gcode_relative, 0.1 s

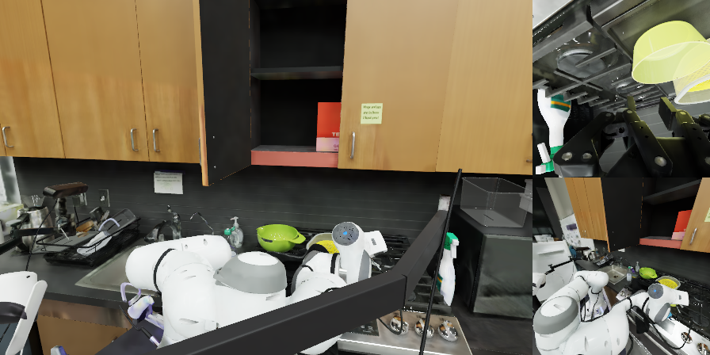R 506 -368 336, 77 -4 -63, 20 96 18, 36. Camera -487 -521 861, 85 48 -22, 49 -87 0

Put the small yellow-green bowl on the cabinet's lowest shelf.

G91 G1 X2.2 Y-0.2 Z-7.2
